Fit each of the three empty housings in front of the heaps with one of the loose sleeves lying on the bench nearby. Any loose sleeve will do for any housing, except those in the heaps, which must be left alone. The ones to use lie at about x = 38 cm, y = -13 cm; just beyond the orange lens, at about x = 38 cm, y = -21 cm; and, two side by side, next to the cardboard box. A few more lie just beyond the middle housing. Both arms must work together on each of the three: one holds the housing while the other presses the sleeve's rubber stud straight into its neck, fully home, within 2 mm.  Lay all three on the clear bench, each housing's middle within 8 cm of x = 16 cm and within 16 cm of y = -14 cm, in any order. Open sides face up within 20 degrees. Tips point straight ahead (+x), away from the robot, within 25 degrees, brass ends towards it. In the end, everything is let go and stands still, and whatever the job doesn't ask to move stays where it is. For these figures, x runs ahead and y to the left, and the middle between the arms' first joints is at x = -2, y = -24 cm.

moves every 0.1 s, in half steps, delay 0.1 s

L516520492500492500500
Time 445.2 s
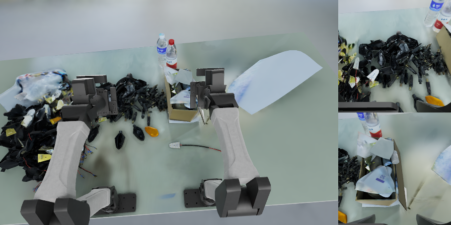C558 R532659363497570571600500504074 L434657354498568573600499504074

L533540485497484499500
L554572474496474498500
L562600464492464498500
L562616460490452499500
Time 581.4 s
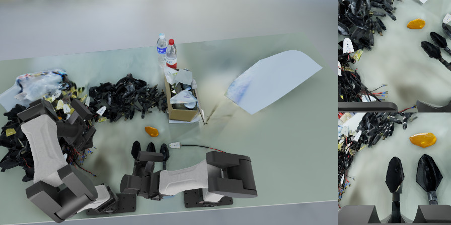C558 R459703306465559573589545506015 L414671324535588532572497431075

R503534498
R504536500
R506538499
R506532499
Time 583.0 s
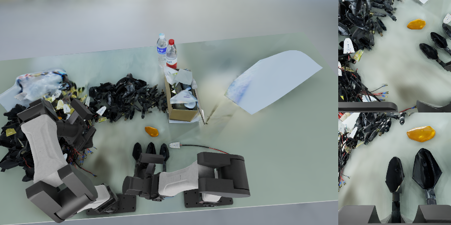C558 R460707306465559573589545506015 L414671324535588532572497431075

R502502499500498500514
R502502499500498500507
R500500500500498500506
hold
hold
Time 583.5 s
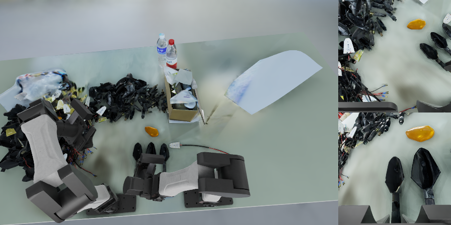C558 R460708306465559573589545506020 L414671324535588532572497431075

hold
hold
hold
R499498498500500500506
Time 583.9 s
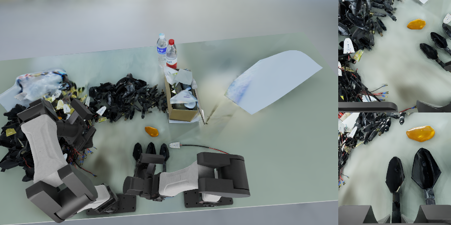C558 R460708306464559573589545507020 L414671324535588532572497431075

R499498498498500501506
R499498498498500501505
hold
R508482502
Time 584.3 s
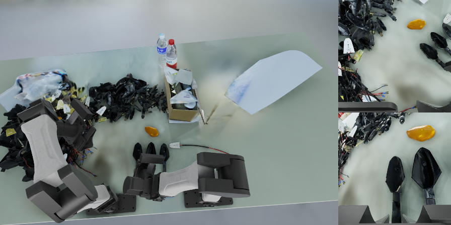C558 R460708305464559572589545507023 L414671324535588532572497431075

R518466503
R530440507
R546428510
R554422516501500490513
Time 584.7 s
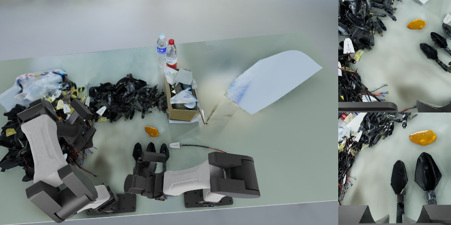C558 R461699306461557572586551507023 L414671324535588532572497431075

R558418518501500486513
R554424519500500484513
R553436517500498484505
R543470509498498482500
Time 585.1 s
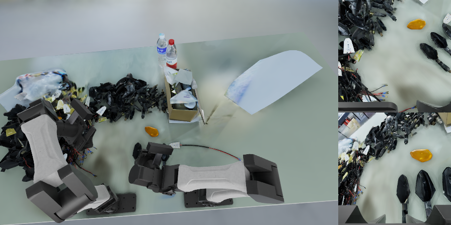C558 R466686309460556573585552506037 L414671324535588532572497431075

R533496501497496480500
R523508495498496482500
R517506497499498487500
R512502500499500491500
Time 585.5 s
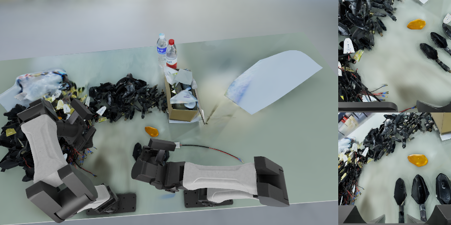C558 R469684310462558573587549507038 L414671324535588532572497431075

R509500499499500491500
R507498500
R504498500
hold
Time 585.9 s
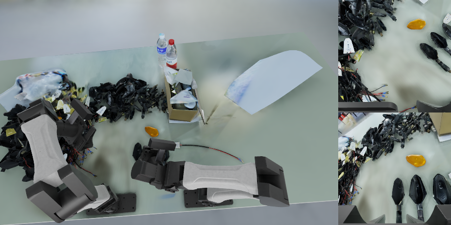C558 R470683310464559572588546507038 L414671324535588532572497431075

R503504501
hold
hold
hold
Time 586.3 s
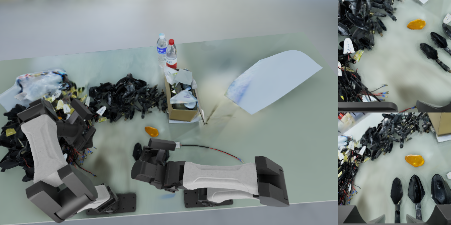C558 R471684310465560572589545507038 L414671324535588532572497431075

hold
hold
hold
hold
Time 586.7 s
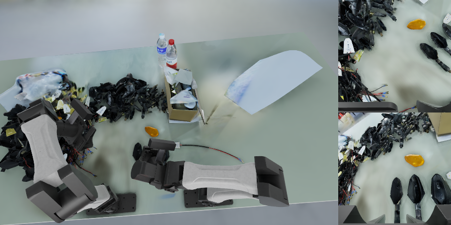C558 R471684310465560572589544507038 L414671324535588532572497431075

hold
hold
hold
hold
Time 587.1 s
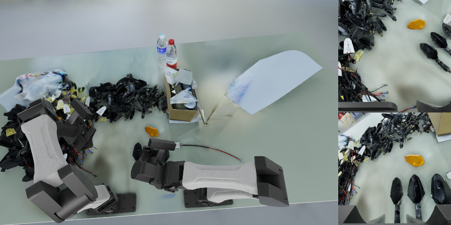C558 R471684310465560572589545507038 L414671324535588532572497431075

hold
hold
hold
hold
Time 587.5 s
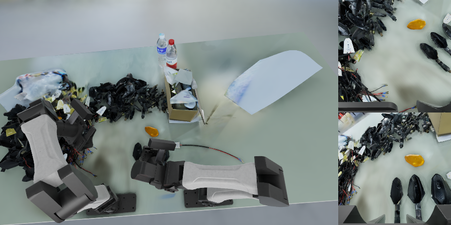C558 R471684310465560572589545507038 L414671324535588532572497431075

done
